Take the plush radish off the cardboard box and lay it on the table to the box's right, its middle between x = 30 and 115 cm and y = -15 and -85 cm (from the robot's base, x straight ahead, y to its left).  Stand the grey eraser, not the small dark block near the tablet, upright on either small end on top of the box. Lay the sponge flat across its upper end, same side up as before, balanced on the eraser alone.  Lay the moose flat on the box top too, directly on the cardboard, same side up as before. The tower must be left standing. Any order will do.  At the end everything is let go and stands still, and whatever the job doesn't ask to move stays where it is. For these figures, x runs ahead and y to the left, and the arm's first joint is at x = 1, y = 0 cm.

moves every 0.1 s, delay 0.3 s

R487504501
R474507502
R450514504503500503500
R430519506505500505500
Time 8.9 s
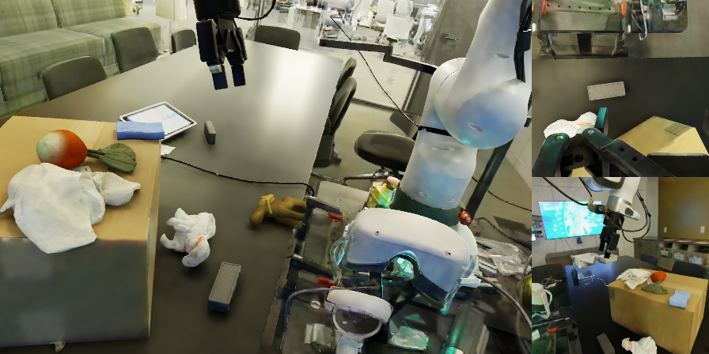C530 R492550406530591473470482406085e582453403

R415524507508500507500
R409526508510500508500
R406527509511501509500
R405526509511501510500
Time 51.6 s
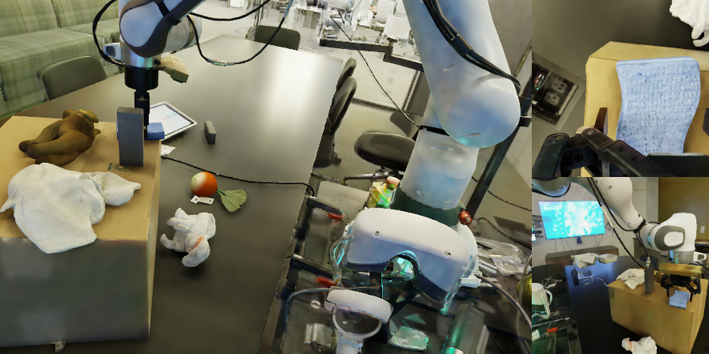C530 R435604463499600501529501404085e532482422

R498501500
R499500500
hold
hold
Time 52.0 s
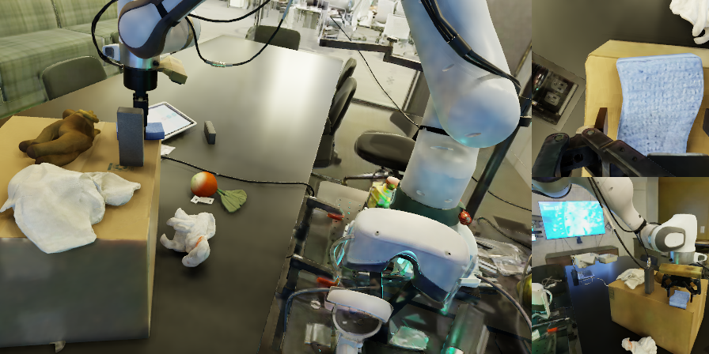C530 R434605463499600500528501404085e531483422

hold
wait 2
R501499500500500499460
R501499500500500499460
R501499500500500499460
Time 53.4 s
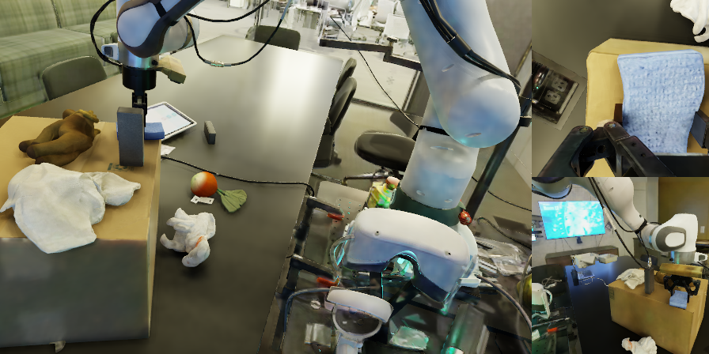C530 R433604463499600500528501404059e531482422

R511414454
R513420443
R516427438
R520446435
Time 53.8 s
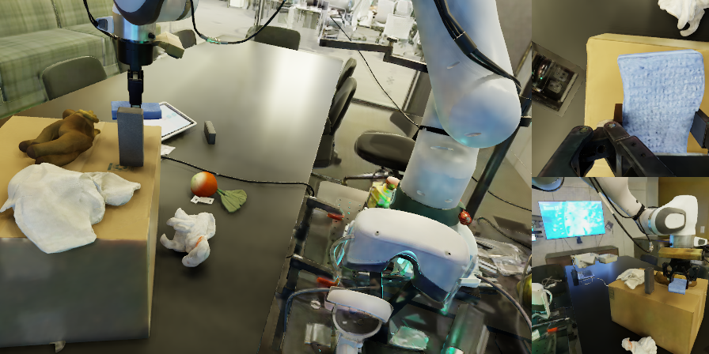C530 R432587459499600499528499404059e536477419

R522461435
R524488444
R525508454
R524524473
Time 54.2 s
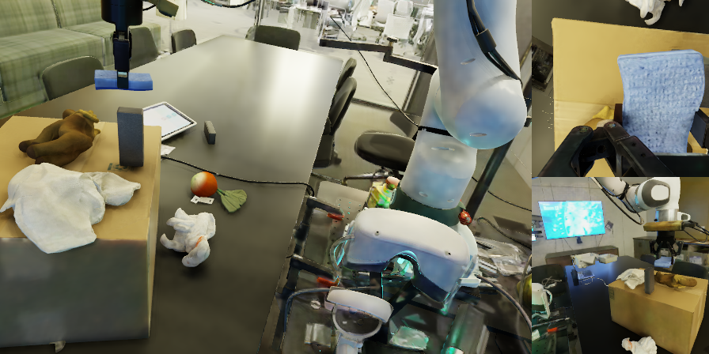C530 R432565440498600498528498404059e545468412

R520531489503500500490
R514528499503500502490
R511523503503500502490
R507514504503500503490
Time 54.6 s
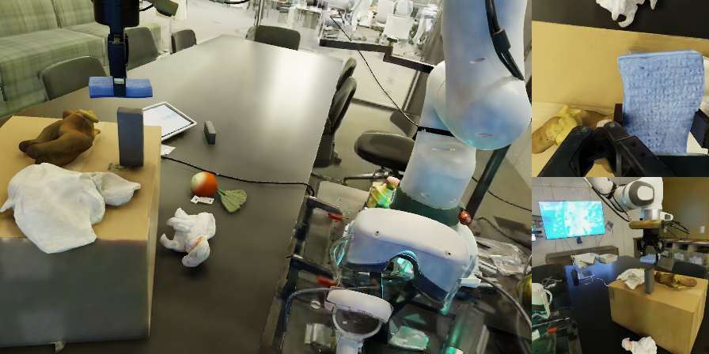C530 R437566425501600498528497404059e549464408

R504507504503500503490
R502503504503500503490
R502501504503500503490
R502501504503500503490
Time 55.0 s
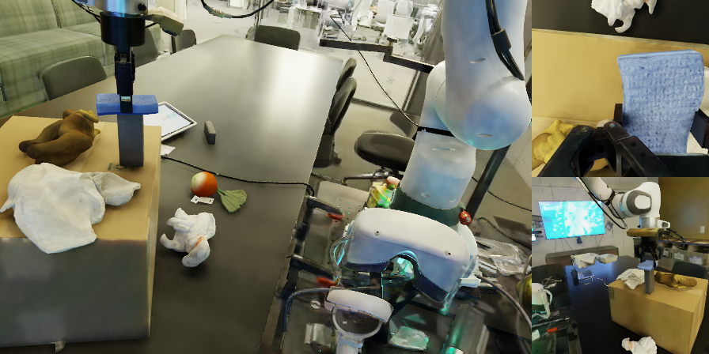C530 R440572424502600498528497404059e549464407

R502501504503500503490
R504500503503500502490
R505499502
R504498501
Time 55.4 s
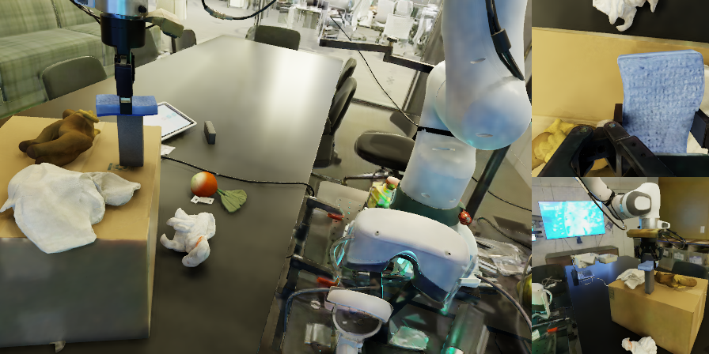C530 R439573425500600499528499404059e549464407

R503498500
hold
hold
hold
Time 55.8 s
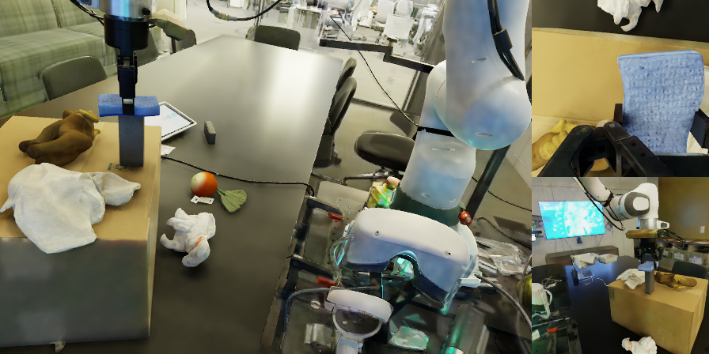C530 R440573425499600500528500404059e550464407

R498501500
R498501500
R498501500
R498501500
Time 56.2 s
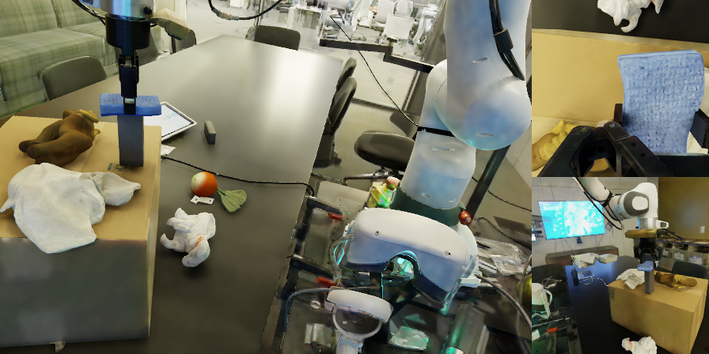C530 R441573425499600501528501404059e551463407

R498501500
R498501500
R498501500500500500526
R498500500500500500526
R498500500500500500526
R498500500500500500521
R498500500500500500512
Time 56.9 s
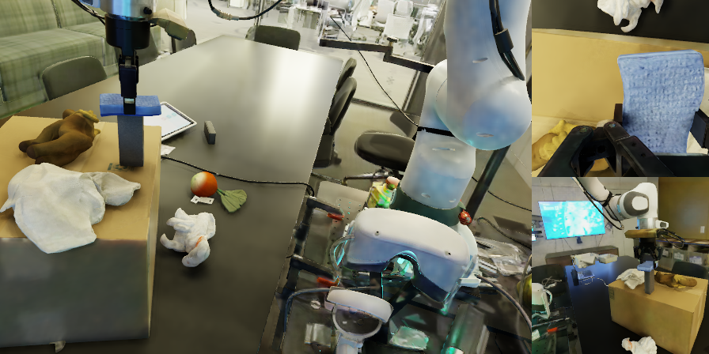C530 R441573425499600501528501404064e551463407

hold
R498489501
R498479501
R503461500
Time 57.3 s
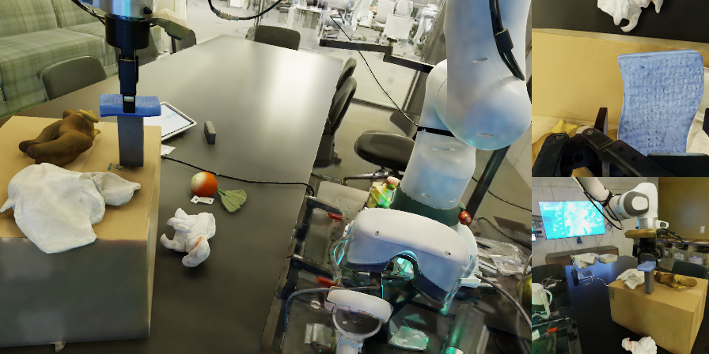C530 R441573425499600501528501404085e551463407

R511447498
R524437496
R534433494
R538442493
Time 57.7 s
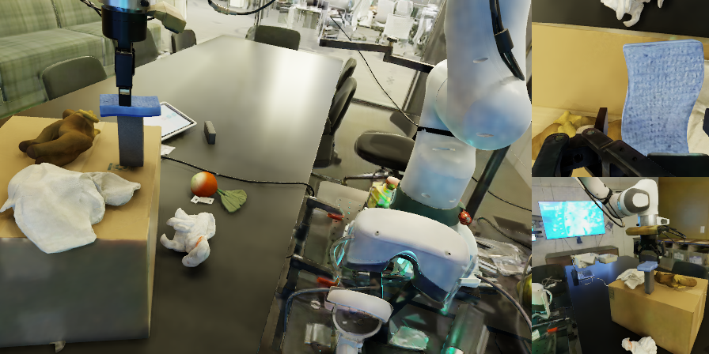C530 R439568426497600501528502404085e552462407

R537453493
R530473494499500497500
R524489496499500497500
R518499497499500497500
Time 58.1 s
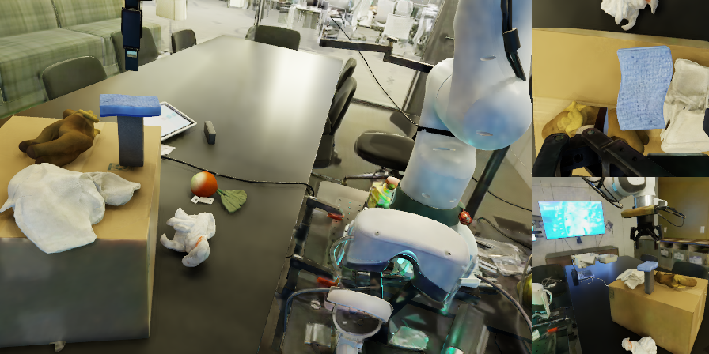C530 R443550425497600501528502404085e560459406

R515503497499500497500
R514502497499500497500
R512500497
R511498497
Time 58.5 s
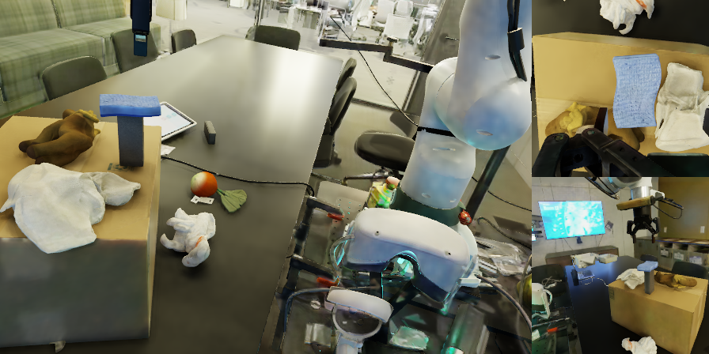C530 R447545424497600501528502404085e565457405

R508497497
R506497498
R503498499
hold
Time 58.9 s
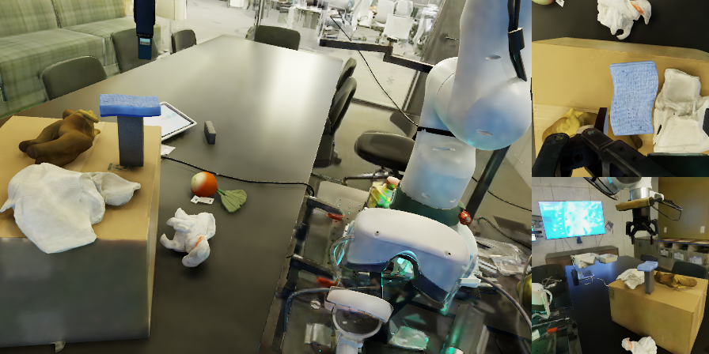C530 R449546424499600500528501404085e566457405

hold
R498502500
R498501499
R498501500
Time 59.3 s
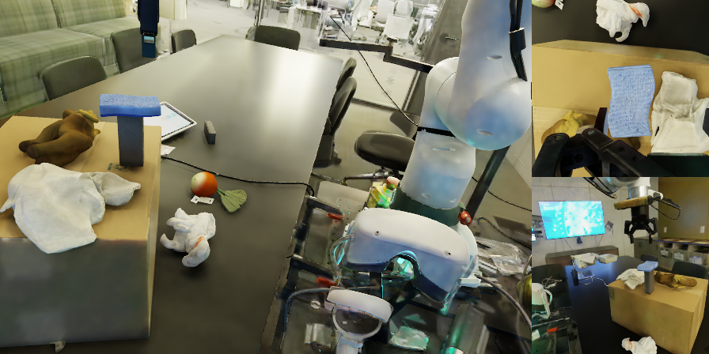C530 R450545424499600500528501404085e567456405

R498501500
R498501500
R498501500
R498501500
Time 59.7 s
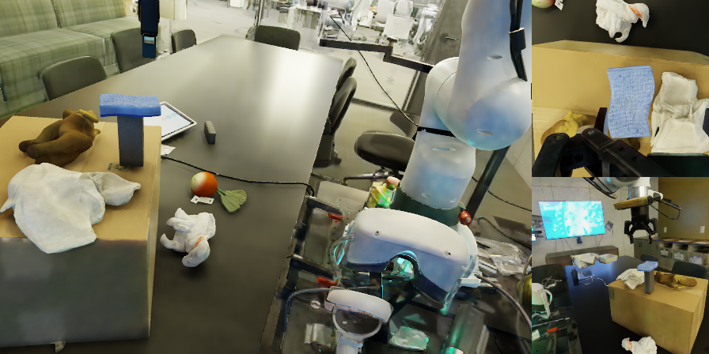C530 R451545424499600500528500404085e567456405

R498501500
R498501500
R498501500
R498501500
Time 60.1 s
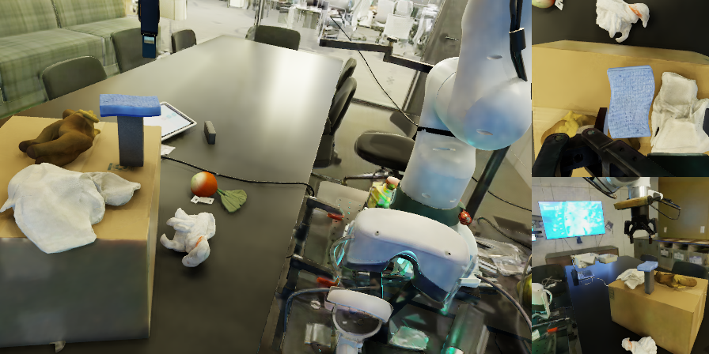C530 R451545424499600500528500404085e567456405

R498501500
R498500499
R498500499
R498499499
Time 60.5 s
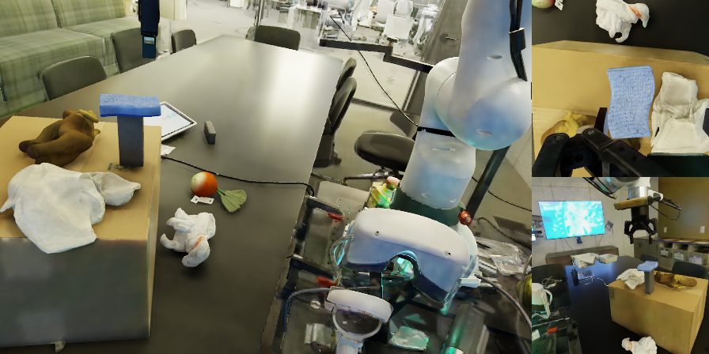C530 R451545424500600500528500404085e567456405

R498499500
R498499500
R498499500
done
